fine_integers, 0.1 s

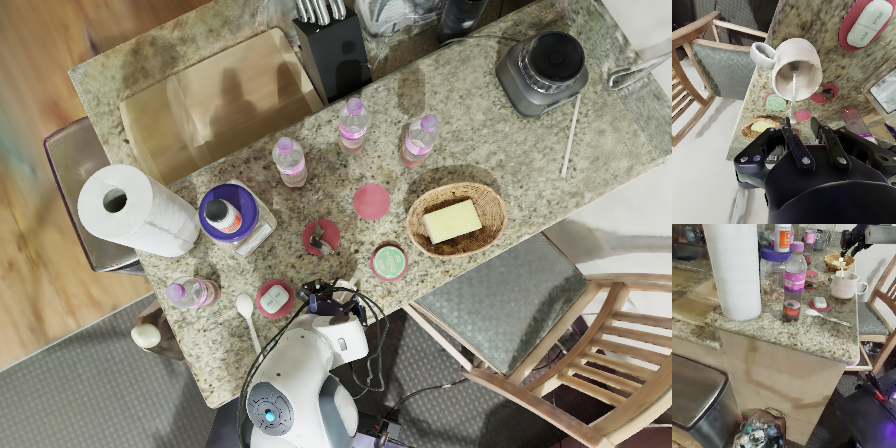R 516 71 161, 53 -16 -83, 29 96 0, 39. Camera 487 80 1079, 16 5 -99, 28 -96 0
51585,7144,16059,3702,25315,-1091,3920

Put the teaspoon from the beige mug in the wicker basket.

51870,6511,15991,3637,25135,-1162,3998
